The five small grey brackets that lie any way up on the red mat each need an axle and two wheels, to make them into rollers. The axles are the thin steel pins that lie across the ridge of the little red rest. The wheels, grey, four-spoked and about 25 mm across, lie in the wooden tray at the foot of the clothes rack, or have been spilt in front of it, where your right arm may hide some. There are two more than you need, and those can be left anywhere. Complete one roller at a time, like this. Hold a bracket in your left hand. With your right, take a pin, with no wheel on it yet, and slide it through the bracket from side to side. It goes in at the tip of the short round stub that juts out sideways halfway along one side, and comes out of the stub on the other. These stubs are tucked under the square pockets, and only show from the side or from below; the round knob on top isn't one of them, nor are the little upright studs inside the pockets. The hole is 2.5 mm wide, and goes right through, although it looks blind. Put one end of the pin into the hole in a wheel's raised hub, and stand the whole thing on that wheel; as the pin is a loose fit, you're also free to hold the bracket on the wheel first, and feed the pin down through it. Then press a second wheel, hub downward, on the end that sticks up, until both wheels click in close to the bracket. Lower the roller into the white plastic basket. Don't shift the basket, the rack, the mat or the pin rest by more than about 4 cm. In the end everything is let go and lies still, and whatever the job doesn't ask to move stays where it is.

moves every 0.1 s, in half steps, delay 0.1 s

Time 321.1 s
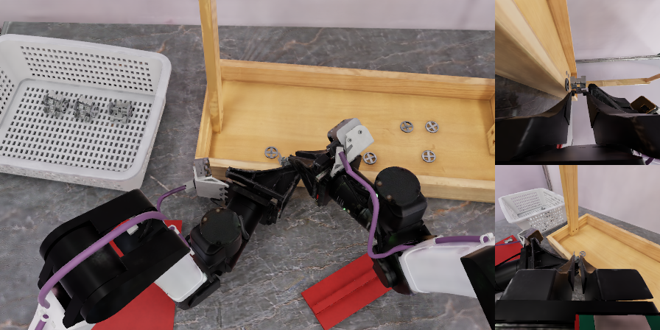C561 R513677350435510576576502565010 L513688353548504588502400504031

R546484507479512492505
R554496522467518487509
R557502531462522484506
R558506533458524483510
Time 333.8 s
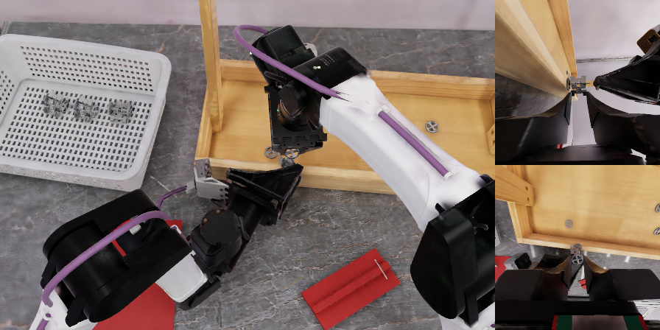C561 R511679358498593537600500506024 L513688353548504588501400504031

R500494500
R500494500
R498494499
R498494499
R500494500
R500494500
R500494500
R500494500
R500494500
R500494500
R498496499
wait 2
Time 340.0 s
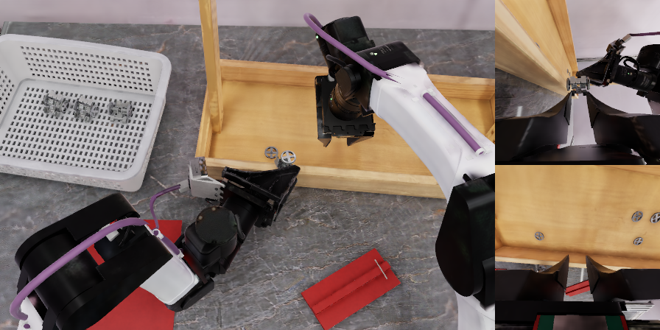C561 R533687367499594533600500503035 L512682350549508587506400506031

R578512546508492500500 L473428500493512542490
R574514545508490500500 L466462506488512545490
R574520545506490500500 L451486510487512548490
R574518547506490500500 L436496508489514547490
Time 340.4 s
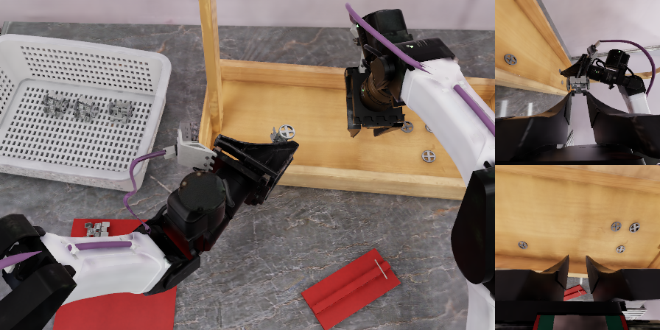C561 R545690373499594534600500503035 L509665351552515584519402505031

R570514548508492500500 L428500509490514545490
R570508553510492499500 L419502509491514542490
R567500558513492500500 L419498507493516540490
R566498560513492500500 L418496505495518539490
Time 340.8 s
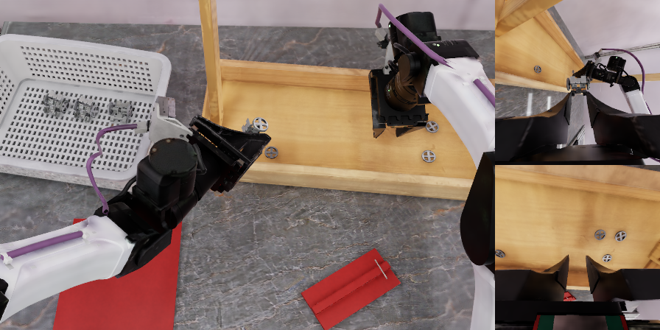C561 R557697377499595531600500503035 L497666354551530581538408510031

R557504552513492500500 L414494506495518539490
R548512544512492499500 L414492504497520538490
R540516536510492499500 L414492504496520537490
R522504533512492499500 L414492504496520537490
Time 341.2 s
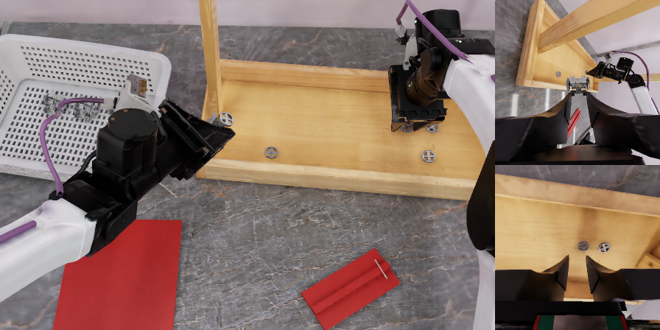C561 R566701382498595532600501503035 L483666357549542577554417511031

R513494530513492500500 L414492506496520537490
R506480527513494500500 L417490508496522537490
R503476524513494500500 L416490512496522537490
R504476522512496499500 L417490514496522537490
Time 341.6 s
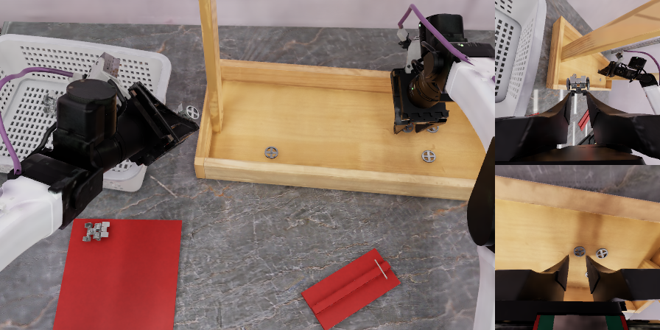C561 R568704383498595532600501505035 L470666361545552572568427510031

R504476522512496499500 L418498518494522537490
R504476520510496499500 L418510520492520538490
R504478515508498500500 L416520520488520539490
R503480512506500500500 L418520518488520539490
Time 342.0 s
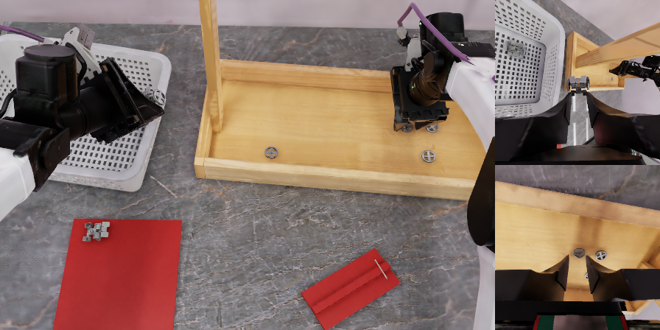C561 R568703384497594534600500507035 L457663367540560569579440506031

R502486506 L416516520488520539490
R500490500 L414516521490520538490
R498490501 L420516517490520536490
R498492501 L429540513488520539490
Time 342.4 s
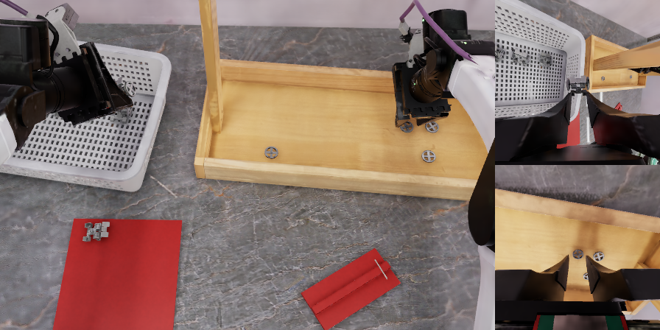C561 R569702385497593536600500507036 L444664373533569565589455503031

R498492501 L438560508488522543490
R498492499 L455558503490518536490
R499492498 L463572501490514536490
R499492498 L467574501494510537490
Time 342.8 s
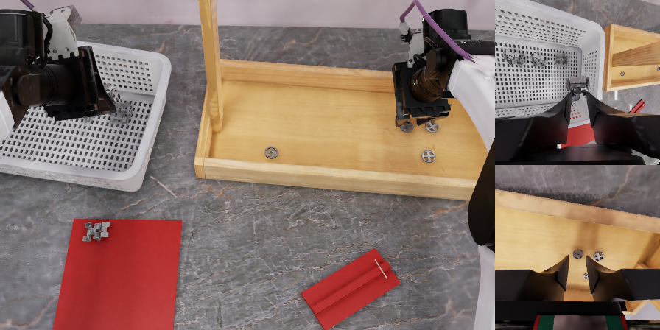C561 R569702385497593536600500507036 L437673374527577558595470495031

R499492498 L472582504497510538490
R499494498 L476596503495510541490
R499494498 L482600501495512539490
R499494498 L485588504496510537490
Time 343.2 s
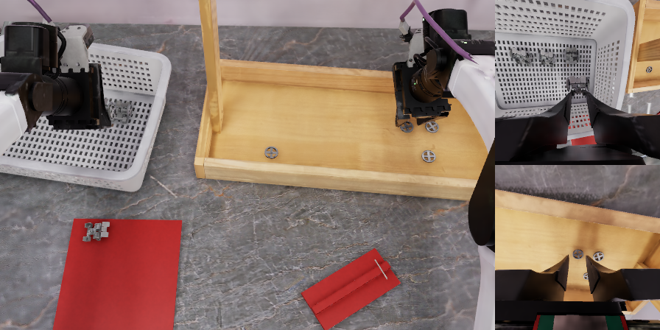C561 R569701386497593536600500507036 L434684374517582554599485491031

L485566504500508529490
L485550506502504520490
R499506496 L487542506504502513490
R499506496 L491540505503500510490
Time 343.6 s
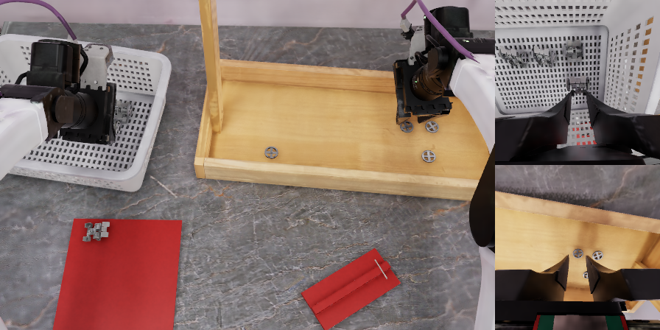C561 R569700386497593537600500507036 L433694374511585552599496487031

R499506496 L494538502502500506490
R499506496 L496536499
R499506496 L496532499
R499506496 L496530499
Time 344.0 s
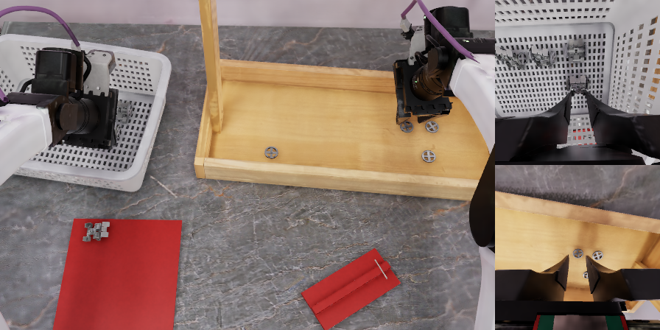C561 R569700386497593537600500507036 L433698375510585552599497486031

R499506496 L496532499
R499506496 L495528497
R499506496 L495524497
R499506496 L494518495
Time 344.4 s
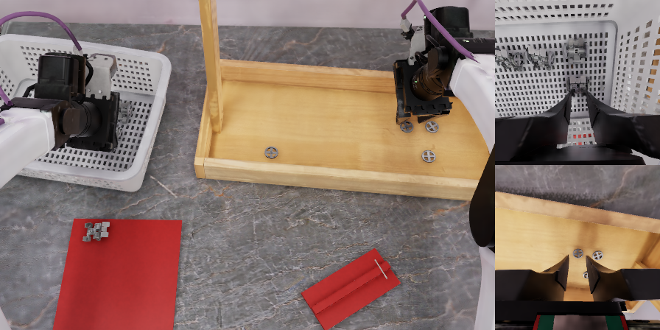C561 R569700386497593537600500507036 L433700375510584553599497486031

R499506498 L494514495
R499506498 L494514495
R501504498 L494514493
R501504498 L496514493
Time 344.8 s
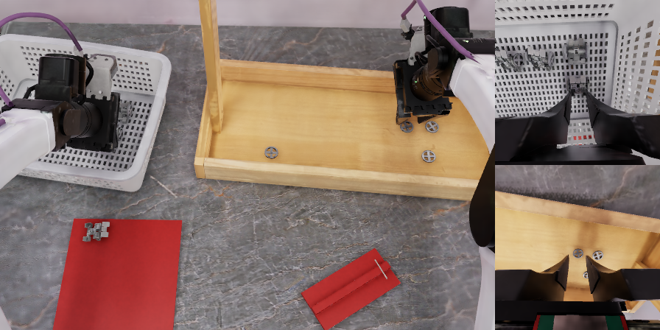C561 R569700386497593537600500507036 L433701375510584553599498486031

R499504498 L496510495
R499504498 L498504499
R499504498
R501504498
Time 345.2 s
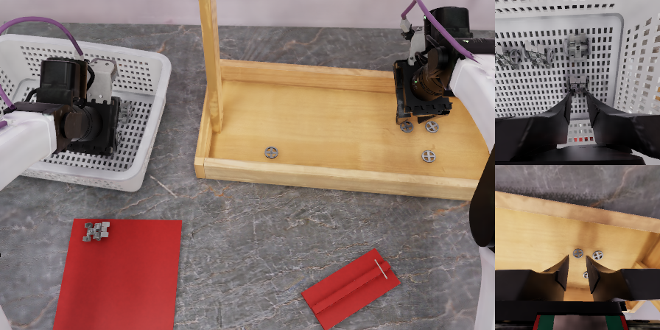C561 R569700386497593537600500507036 L432703374508585552599499486031

R499504498
R499504498
R499504498
R501504498
hold
R499504498
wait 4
R500504500 L502498501500500500524
R502506499 L502498501500500500524
R502508499 L501498502500500500522
R500510500 L500498500
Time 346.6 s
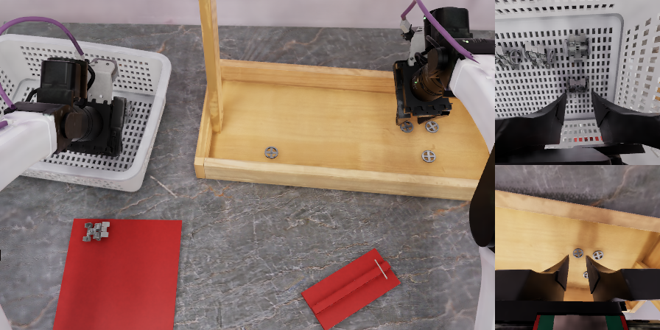C561 R569701385497593537600500507036 L432703374508585552599499486052

R499508502 L498486501
R500508506 L498474501
R500508508 L498460501
R500510508 L500446500
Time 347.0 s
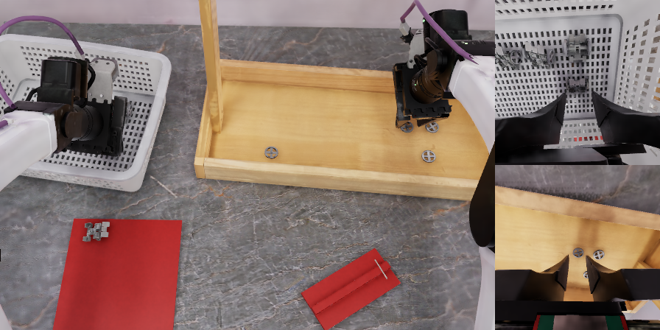C561 R569701385497593536600500507036 L432702375508585552599499486053

R500512508 L499424496500510500500
R500512508 L499402490502520499500
R501512510 L499384484502530499500
R501510512 L501398483503526497500
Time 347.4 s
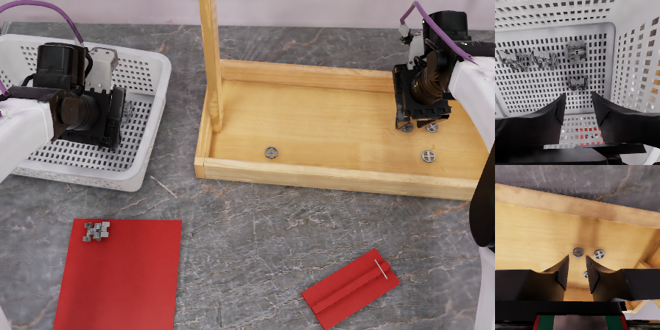C561 R569702384497594535600500507036 L433695376509585551598500482053

R501510512 L502398479503530495495
R500510513 L497404474499532496495
R500512513 L497396470496536495500
R500510515 L498410473498528494500
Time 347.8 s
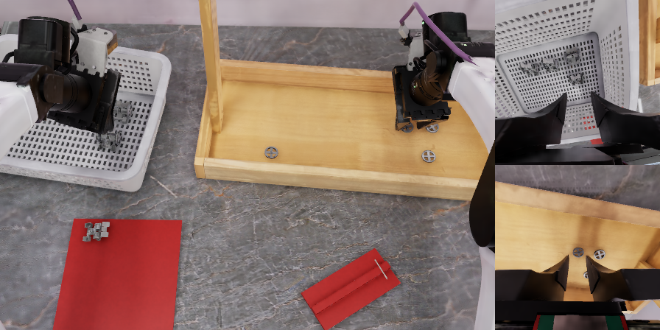C561 R568703384497594535600501507036 L433682375516585551595501469049

R501508516 L501408466500532494500
R501510516 L502410458498534494500
R501510516 L500398458498538494500
R501512516 L499396440500544494500
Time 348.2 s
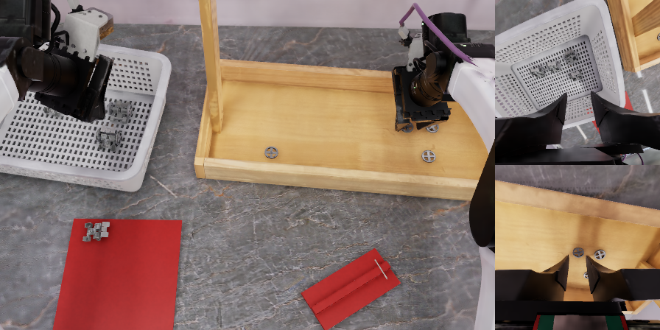C561 R568703384497594535600501507036 L434671374523584548590501456049

R500514515 L499410417498548492500
R500514515 L500444408494544493500
R501514512 L501460398493542492500
R500512513 L502466393498540492500
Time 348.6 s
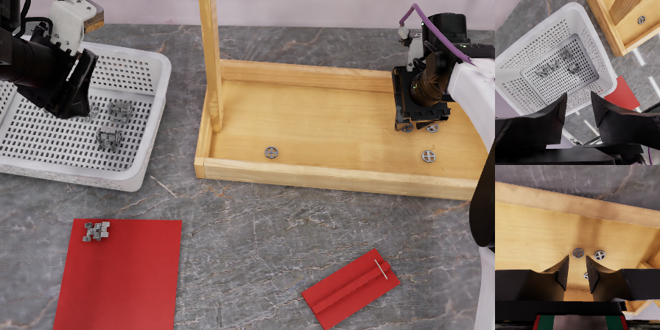C561 R568703384497594535600500507036 L433660367532584543580500440049

R500512513 L503474380499542490500
R500512515 L504484401497532490500
R501512512 L505490403497534490500
R500512508 L505500403497536490500
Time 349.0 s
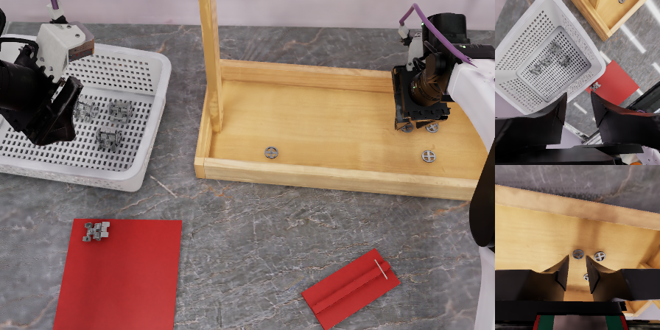C561 R568703385497593536600500507036 L432657354539584538569501428049

R501508504 L503510389495540489500
L504526393495544489500
L509540404499548488500
L513544423499544488500
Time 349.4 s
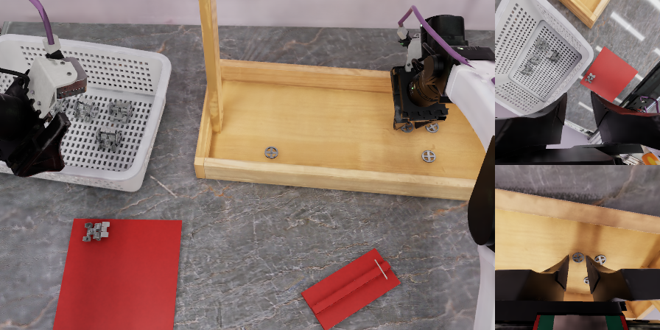C561 R568705386497593537600500507036 L430659342545584531556500417049

L515560444497542488500
L513566461500540487500
L515578466500540485500
L514560477500530485500
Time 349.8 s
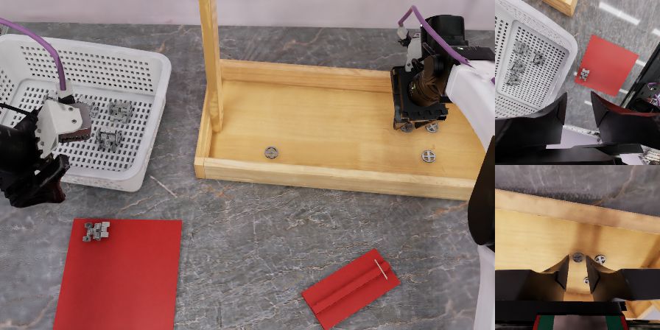C561 R568705386497593537600500507036 L431670334550584519538498408049

L512564484502530487500
L513570486502530487500
L513582480500532485500
L513568480498526486500
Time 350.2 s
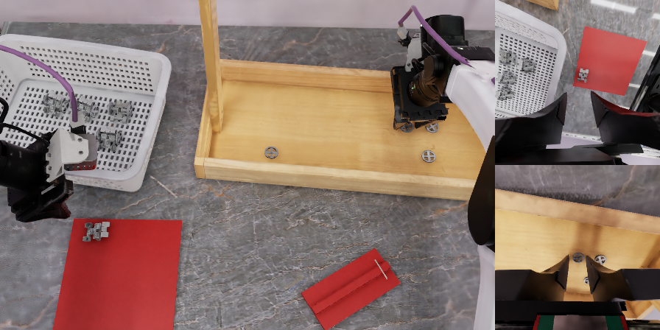C561 R568705386497593537600500507036 L431680331553584512523499403049

L512558484498524486500
L512546484500520485500
L513544482498518486500
L514540477496516485500
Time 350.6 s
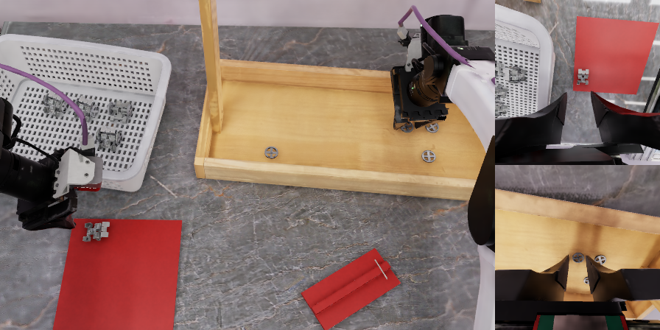C561 R568705386497593537600500507036 L430690331555583506511500401049

L514532477494512485500
L514526477494510485500
L514522475492508486500
L513522473492506486500
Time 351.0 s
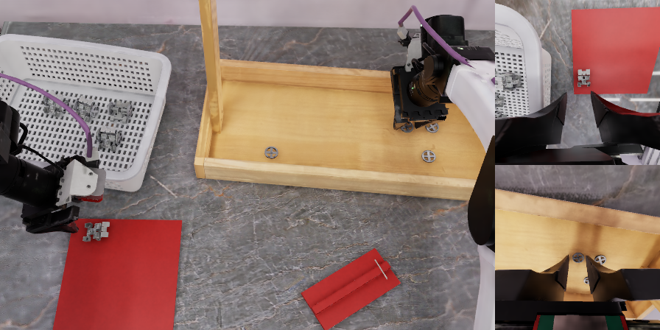C561 R568705386497593537600500507036 L430695331555583503503502400049

L512520471492504486500
L514522471490504486500
L512516471490502486500
L513510473490500486500
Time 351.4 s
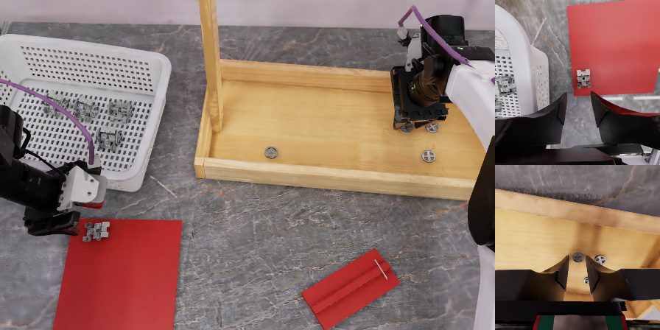C561 R568705386497593537600500507036 L430698331556583501499502400049

L513504473490498486500
L514502471490498486500
L514502471488498487500
L514502471488496487500
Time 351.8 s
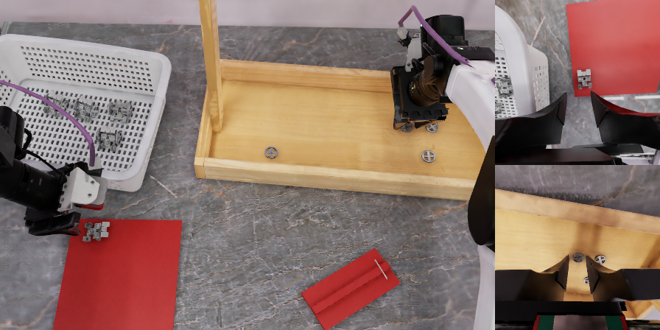C561 R568705386497593537600500507036 L430698331556583501498503400049

L513500473488496489500
L510500478491498490500
L508498485492498494500
L504498491
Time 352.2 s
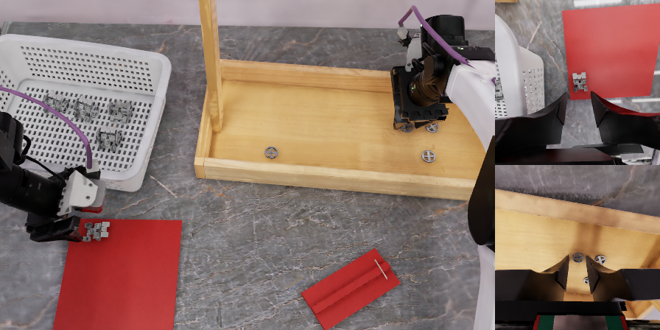C561 R569705386497593537600500506036 L431698328559580499499499400049

L501500496
hold
hold
hold
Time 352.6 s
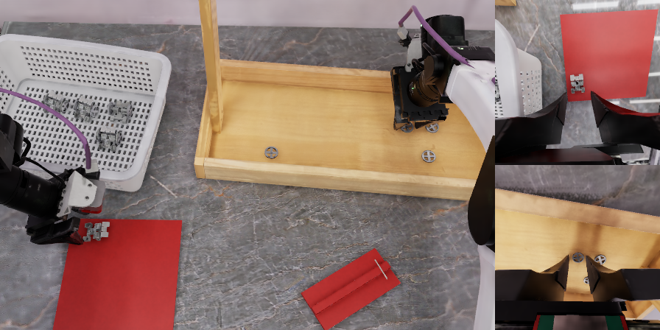C561 R569705386497593537600500506036 L432698327561579498500497400049

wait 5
R500500500500500500464 L499502502
R500500500500500500464 L497504503
R500500500500500500477 L497504503
R500500500500500500476 L497506503
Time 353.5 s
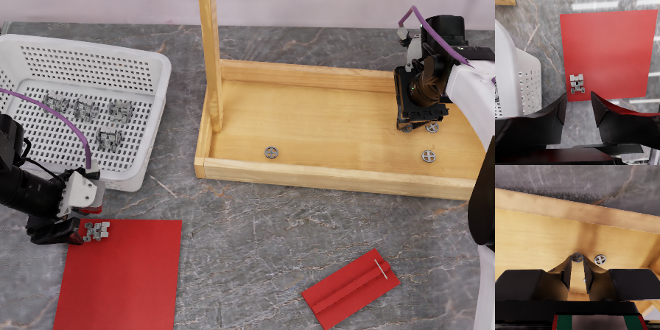C561 R569705386497593536600500506024 L432698327561579497500497400049

R500500500500500500476 L497508503
L497508503502498501500
R500490500 L497510503
R500480500 L497510503
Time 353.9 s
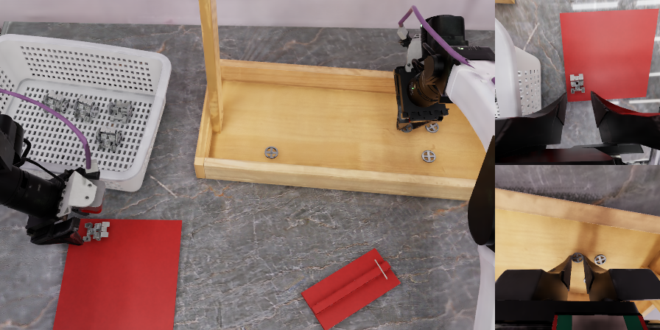C561 R569705385497593536600500507024 L432699327561579498500497400049

R499466502 L499510502
R499452504 L499510502
R483430499 L498512501
R465414494506500500490 L498512499500496500500
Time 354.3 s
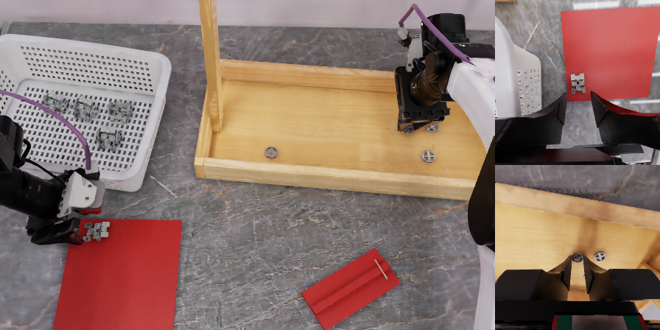C561 R569703384497594534600501507024 L432700327561579498500498400049

R450402485 L498510499
R454402491508500500490 L498508501
R437394491512500499490 L499508502
R430396487512502499490 L501508502
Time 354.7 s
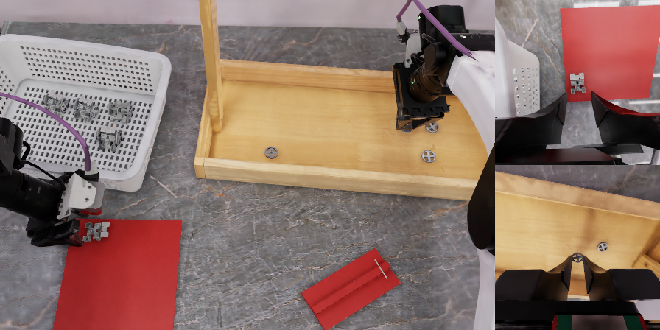C561 R565697381496595532600501507024 L431700327561580499501497400049

R425402478510502499490 L500508500
R419414472510504497490 L500508500
R414428471512504497490 L500508500
R413440467512506497490 L500508500
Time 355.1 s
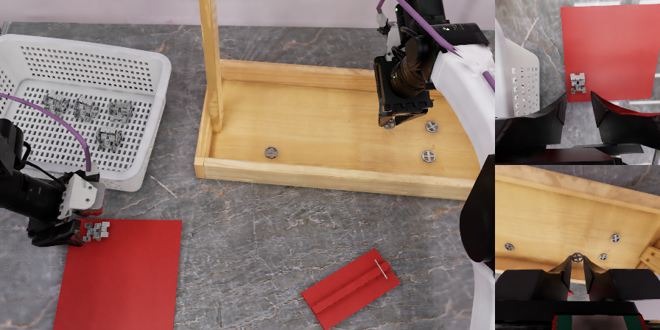C561 R554688377495594533600502509024 L431701327561580499501498400049

R438458472508506498490 L500506500
R440470472508508498490 L500506500
R439476470507510496490 L500506500500498500500
R427478463507510496490 L499508498
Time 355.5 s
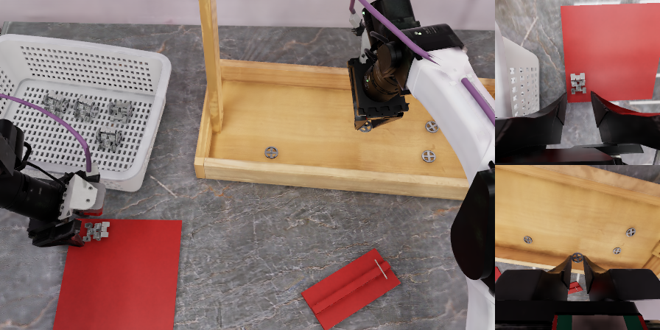C561 R543685372495594533600502510024 L431702328561580499502498400049

R430470475510506497490 L499506498
R426466476512506499490 L498504501
R431468477512508499490 L499504502
R426470469512508499490 L499504502502498499500
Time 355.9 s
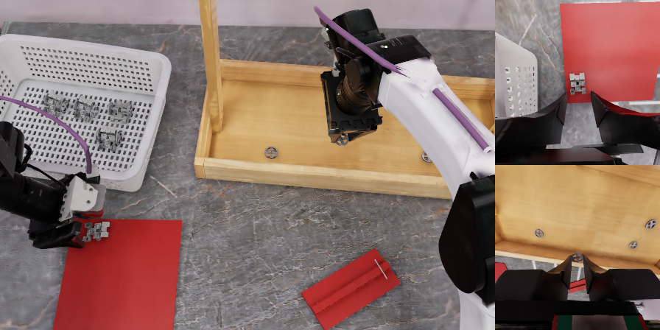C561 R532685367495595532599502510024 L431703327561580499502497400049

R434470475512506499490
R432480474512506499490 L500504500
R439486478512508499490
R444492479512510499490 L501502502
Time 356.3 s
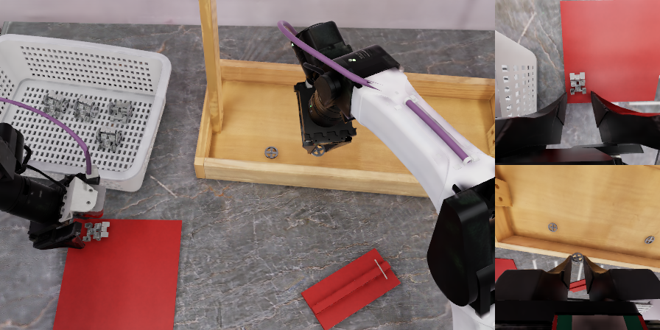C561 R521686361496595532599501510024 L431703327560580500503498400049

R448490486513508500490
R458494498515508500490
R470498505515508500490 L500502500
R479504508515508500490 L500502500500498500500
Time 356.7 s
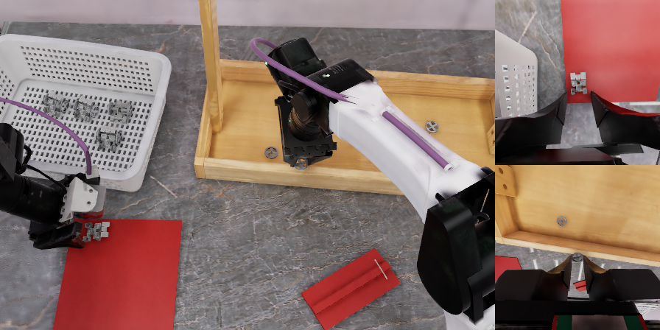C561 R515688357496595531600501510024 L431704328560580500503498400049

R481506508515506500490
R482502509515504500490
R478498511515504500490 L500500500
R477494513515504500490
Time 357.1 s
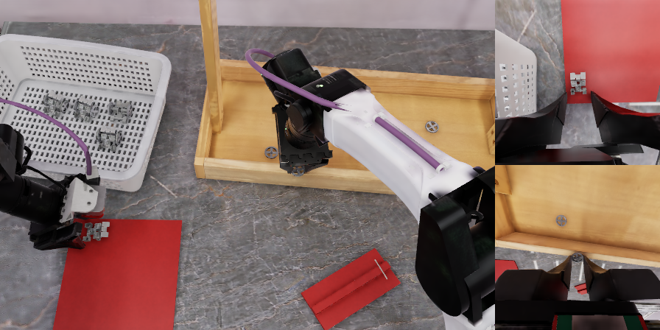C561 R514692356497595531600500508024 L431704328560580501504498400049

R478498511515504500490
R482500509513504500490
R486498508510504499490
R486494508510504499490
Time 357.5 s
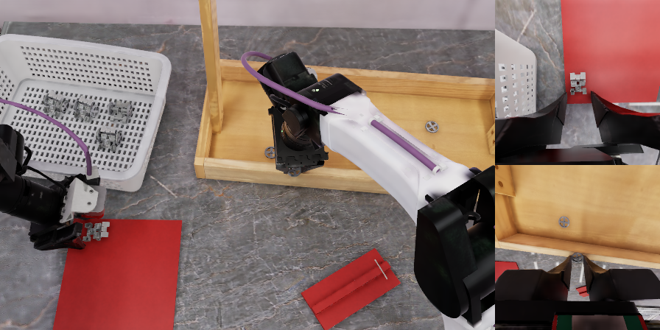C561 R512693356497594533600501508024 L431704327560580501504498400049

R488494508510504499490
R488494508510502499490
R488496508510502499490
R488494508508502500490
